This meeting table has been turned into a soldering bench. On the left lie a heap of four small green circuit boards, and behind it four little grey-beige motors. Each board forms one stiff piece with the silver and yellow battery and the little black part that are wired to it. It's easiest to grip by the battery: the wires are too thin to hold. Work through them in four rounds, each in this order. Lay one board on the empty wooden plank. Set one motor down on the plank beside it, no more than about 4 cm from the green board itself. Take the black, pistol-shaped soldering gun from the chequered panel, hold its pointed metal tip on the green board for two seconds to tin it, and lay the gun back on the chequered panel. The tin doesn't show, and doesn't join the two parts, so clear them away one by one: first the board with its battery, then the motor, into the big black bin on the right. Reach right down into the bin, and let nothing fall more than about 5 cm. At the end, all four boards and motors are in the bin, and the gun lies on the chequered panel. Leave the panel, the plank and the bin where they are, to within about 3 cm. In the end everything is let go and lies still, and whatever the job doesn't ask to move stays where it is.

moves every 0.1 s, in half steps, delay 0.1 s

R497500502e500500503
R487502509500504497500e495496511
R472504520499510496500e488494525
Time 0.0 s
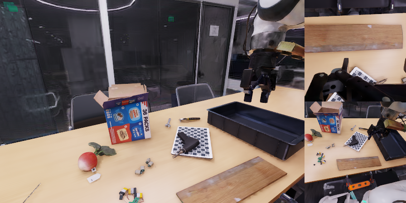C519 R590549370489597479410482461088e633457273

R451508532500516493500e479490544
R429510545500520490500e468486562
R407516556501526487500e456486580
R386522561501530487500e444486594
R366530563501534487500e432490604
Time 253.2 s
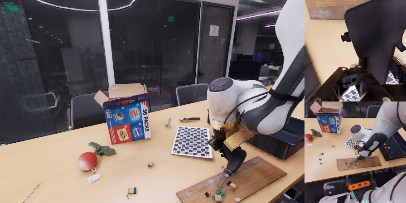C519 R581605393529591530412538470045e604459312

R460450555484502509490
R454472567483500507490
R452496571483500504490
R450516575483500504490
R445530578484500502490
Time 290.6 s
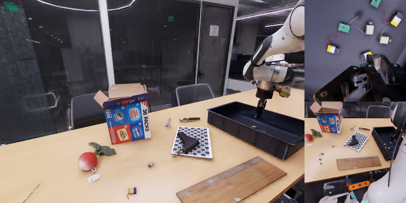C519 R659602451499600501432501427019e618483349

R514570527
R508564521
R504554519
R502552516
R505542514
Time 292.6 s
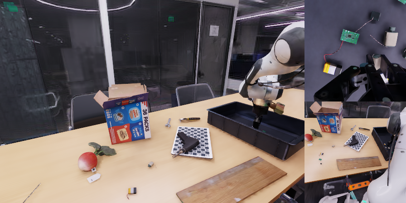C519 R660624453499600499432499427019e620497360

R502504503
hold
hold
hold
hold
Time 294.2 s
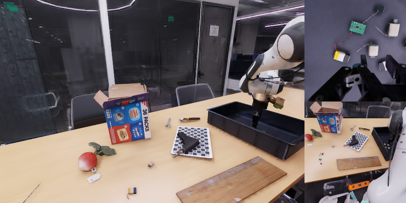C519 R660613457500600502432502427038e620493357

R415392421493510500500
R406428407493512500500
R407454402491512501500
R411474401493512500500
R416484405494512499500
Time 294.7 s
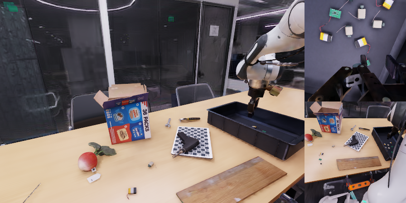C519 R646596451499600502428501430038e615479346

R418486411496512498500
R419490413499512498500
R419492415499512498500
R420494414499512498500
R420494414499512498500
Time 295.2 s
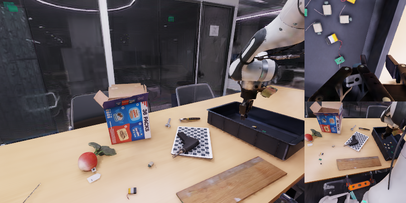C519 R628596440500600500423500436038e610472337

R421494416500512500500
R422492418500512500500
R422492418500512500500
R421494419500512500500
R421494419500512500500
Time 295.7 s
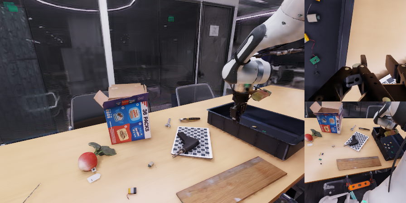C519 R613596431500600500420500440038e607467330

R421496419500512500500
R422496420500512500500
R420496422500512500500
R420496422500512500500
R420498422500512500500
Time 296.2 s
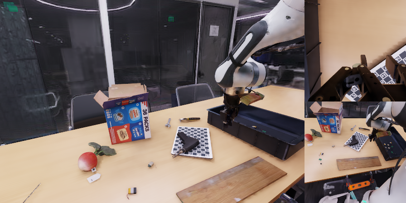C519 R597597421500600500416500446038e606464324

R421498423500512500500
R421498423500510500500
R423500425500510500500
R424500424501512502500
R425500425500512503500
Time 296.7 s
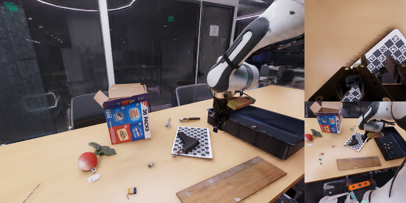C519 R580597412501600500413501451038e604462319

R427500424498512501500
R428500426500512500500
R427502427500512500500
R427502427500512500500
R428504429500510500500
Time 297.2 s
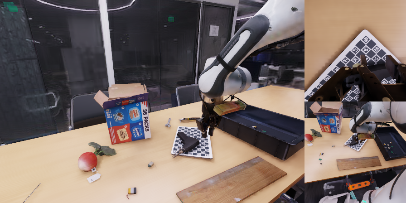C519 R562598401500600500409500458038e601461315

R429504430500510500500
R432504431499512498500
R432504431499512498500
R433506432499512498500
R432508435499512498500
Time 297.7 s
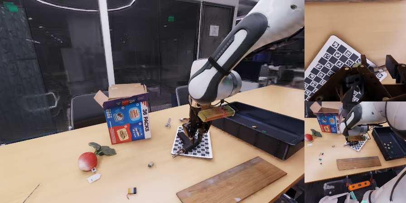C519 R546599391499600500407499464038e598461312

R432510438499512498500
R431512441500512497500
R429516445500512497500
R426516447500510497500
R424518451499510496500
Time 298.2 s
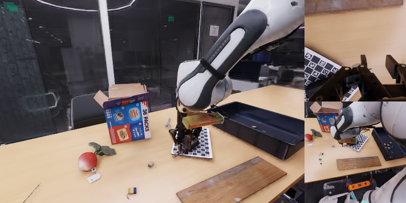C519 R533600381498600500405498469038e594462310

R424518451499512496500
R423518454499512496500
R425520453499512496500
R425520453499512496500
R425518453499512496500
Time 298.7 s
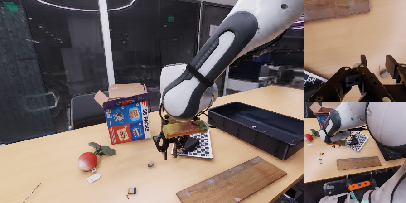C519 R517602371498600500403498475038e588464309

R424518451498512494500
R424518451498512494500
R425518450498512494500
R428520450497512492500
R431518451497512492500
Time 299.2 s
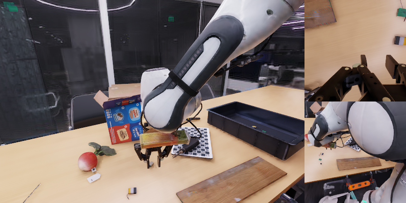C519 R500604362496600501402497481038e581468308

R453516465499508491500
R461514469499508491500
R469514473499508491500
R472512474499508491500
R476510476499506491500
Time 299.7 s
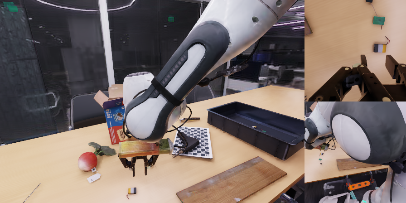C519 R488605355496600501401496486038e574471307

R482510478499506491500
R487510482498504490500
R493510483498504490500
R494508485499504491500
R497508485499504491500
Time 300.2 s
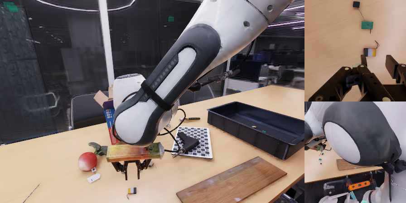C519 R483606353497600501401497488038e571473306

R496508483499504491500
R500508486499502491500
R504508488499502491500
R510508490499502491500
R514506492499502491500
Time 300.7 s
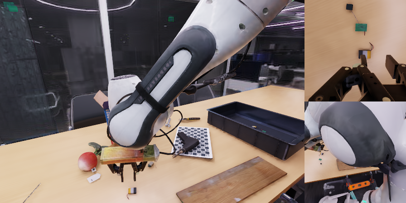C519 R480606352497600501401497489038e570474306

R514506492499502491500
R514504492499502491500
R511504495500500493500
R507502500
R505502504
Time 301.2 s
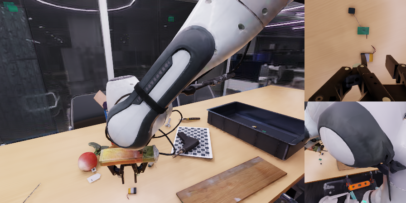C519 R481607350499600500401499490038e569475306

R503500505
R502500503
hold
hold
hold
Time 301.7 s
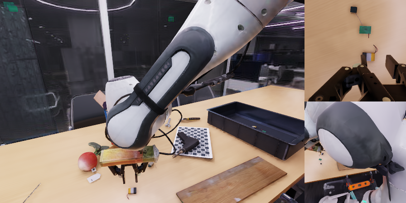C519 R482607351501600500401501490038e569475306

R499518520498500501514
R497536541498500501514
R495552548498500501512
R491564550
R488568535
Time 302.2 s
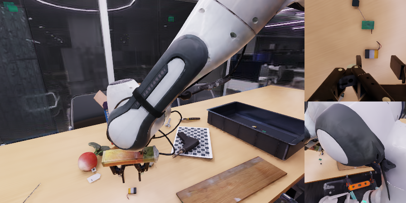C519 R483611355502600500400502491052e567477307

R484564523499498506500
R484548512497498507500
R483540504497498507500
R484532502497498510500
R484528502497498510500
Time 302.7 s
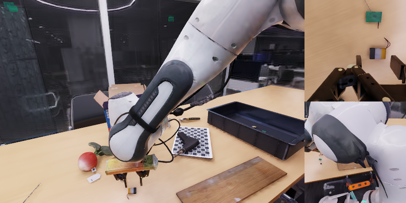C519 R483621358504600501400504491052e562483310

R486526500497498510500
R486524498496498508500
R486522498496498508500
R486522498496498508500
R486522498496498508500
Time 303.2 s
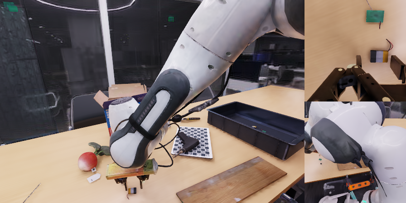C519 R483625359504600502400504491052e560486310

R486518498496498508500
R486512498494498509500
R486508498495498511500
R486504498495498511500
R486504498495498511500
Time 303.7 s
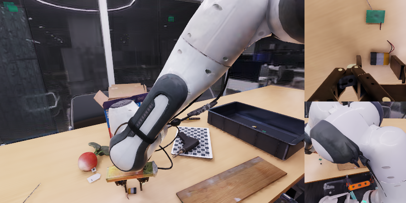C519 R483627359504600502400504491052e559487311

R488504496496498508500
R493504497496498505500
R497504500
hold
hold
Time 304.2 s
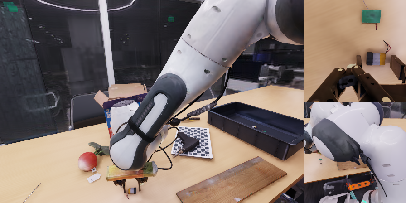C519 R481627359501600500400501490052e560487312

hold
hold
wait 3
R502498499500500500460
R502498499500500500460
R502498499500500500460
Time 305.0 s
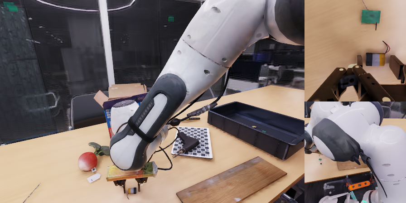C519 R481627358501600500401501490045e560487312

R502498499500500500460
R502498499500500500469
R502498499500500500470
R502500499500500500470
R502500499500500500470
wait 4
R502472499
R502446499
R512420499
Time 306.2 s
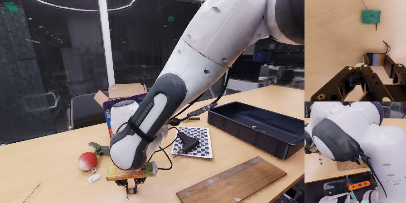C519 R481627359500600500400500490030e560486312

R526402499
R555402498
R578406499
R575432499
R564454497
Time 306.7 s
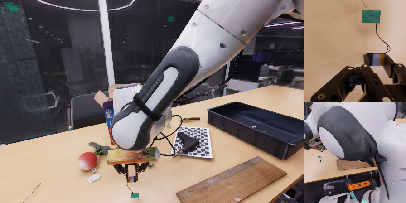C519 R484612359498600500400498491030e567478310

R545474495
R532486497501498494490
R524492500501498494490
R520492503
R515490504
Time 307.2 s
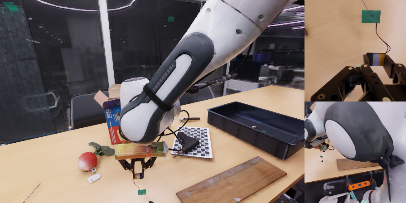C519 R488610358498600499400498491030e571474309

R513490505
R513490505
R511492502
R508494501
R503498500
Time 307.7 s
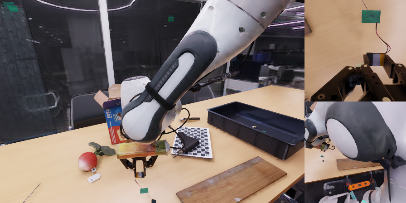C519 R490609359500600500401500490030e572474309

hold
hold
hold
hold
hold
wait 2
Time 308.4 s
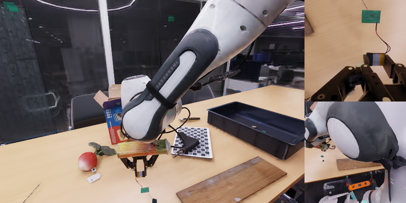C519 R490608359500600500401500490030e572473309

hold
hold
R519504496500484500490
R541504493500466500490
R561504489500452500490
R570498488500444503490
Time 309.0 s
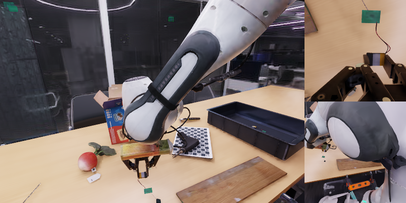C519 R493610359502600500402502483030e573473309

R573492485499440506490
R575488484500438507490
R575488481500438507490
R575488481500438507490
R575490481500438507490
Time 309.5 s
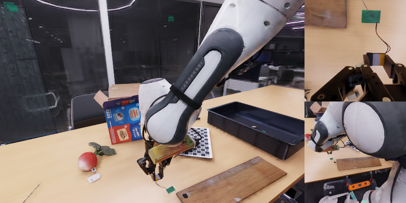C519 R507611357503600499413503450030e580468309

R573490483500438507490
R576490483500438507490
R577490485501440509490
R585490485503440508490
R589490484503442508490
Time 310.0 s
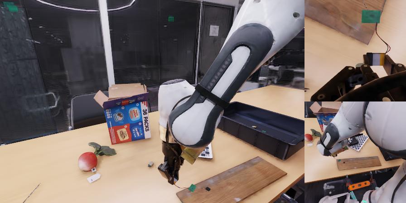C519 R521612355503600498437501423030e588464309

R592490484503440508490
R591492483503440508490
R583494486503440508490
R577496488503440508490
R565498491503438508490
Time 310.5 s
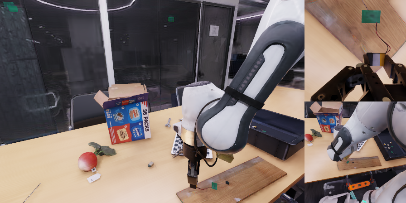C519 R540613351504600498471499404030e596460306

R556498492503438508490
R545502495504438509490
R538504498504440509490
R524512500504454509490
R514518502503470508490
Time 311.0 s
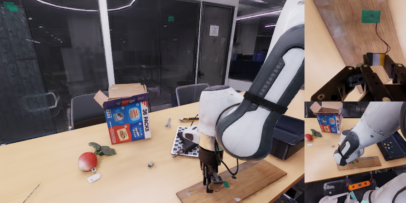C519 R549616349504600498504498400030e600459306

R505520504503482508490
R499522506503488508490
R496524508503490508490
R492516510502494506490
R491516511502496506490
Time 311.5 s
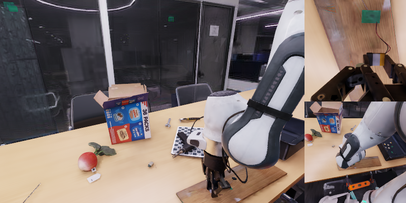C519 R552620348503600499514498401030e598460307

R489514512503498508490
R488516514503498508490
R489518515505498507490
R489514515503498505490
R489508515503498505490
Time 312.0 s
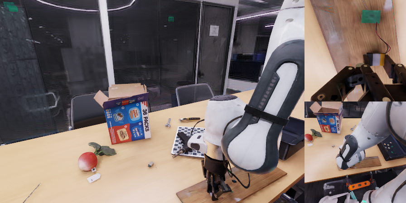C519 R553623348503600498515498401030e596461309

R487502516503498505490
R485500518505498507490
R484498519505498507490
R485498518505498507490
R489500515
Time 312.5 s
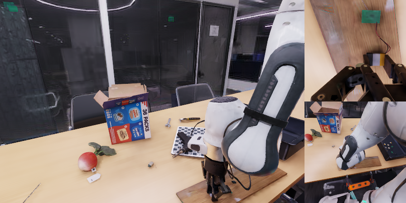C519 R552623348502600499515499401030e595461310

R492500510
R495502506
R497502502
hold
hold
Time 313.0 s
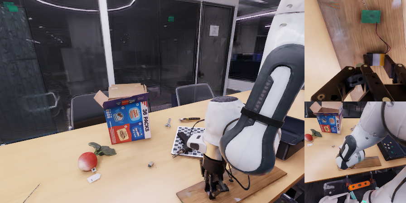C519 R551623350500600500516500401030e595462311

hold
hold
hold
R500498500500500500520
R500498500500500500520
R500496500500500500520
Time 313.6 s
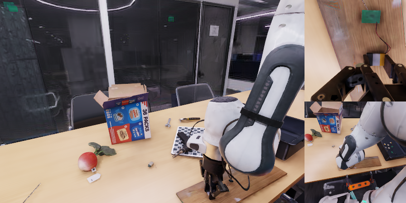C519 R551623350500600500516500401032e595462311

R500496500500500500514
R500470500500500500505
R500444500
R484426512500490497500
R472414522501482494500
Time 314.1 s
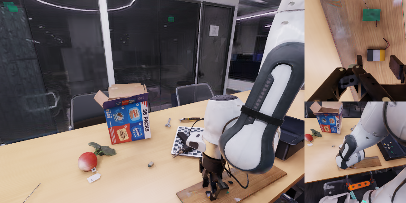C519 R550621350499600501516501401050e596461310

R452424536501472492500
R443440545503466490500
R435462550502464489500
R431478551502466489500
R426492555502468489500
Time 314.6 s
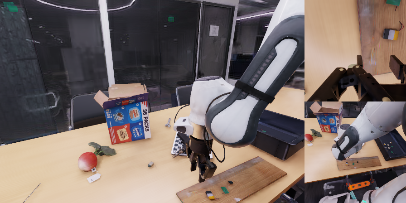C519 R540609358501600503532503405050e600459306

R424504556501470487500
R423512557502470486500
R421514558502470486500
R419516559502468486500
R418516560502468486500
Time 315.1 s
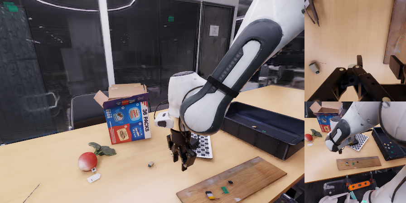C519 R526607368503600506549503413050e592463312

R419514562504466485500
R419514562504466485500
R419514562504466485500
R425514557505468487500
R443516547504474488500
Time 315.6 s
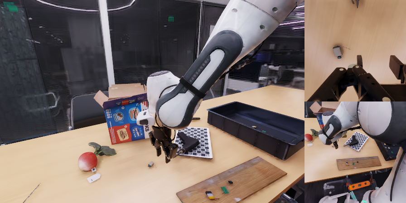C519 R511607379506599509565503424050e584470319

R453516541504478488500
R461514532504482488500
R465512530504484488500
R470510524504486488500
R475510520503488490500
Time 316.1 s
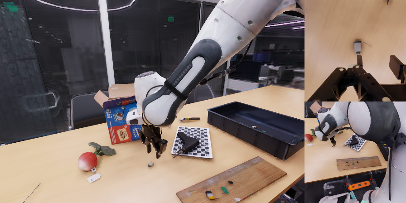C519 R502608386507599511574502433050e578476323

R482510515503490490500
R486510515503490490500
R489508512503490490500
R488508514503490490500
R488508511503492490500
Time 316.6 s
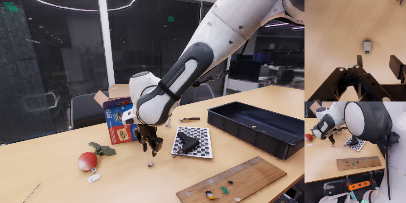C519 R498608389507599512577502437050e576478325

R493508507503494490500
R496510505503496490500
R501510502503496490500
R503510500501496492500
R504508499501496492500
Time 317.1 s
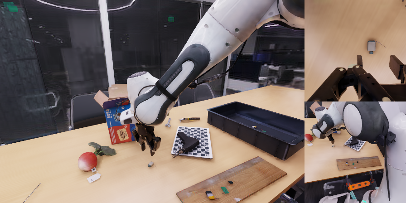C519 R496608390507599513579502438050e575480325

R504508499501498492500
R503506500503498493500
R501504502
R501502502
R502500503
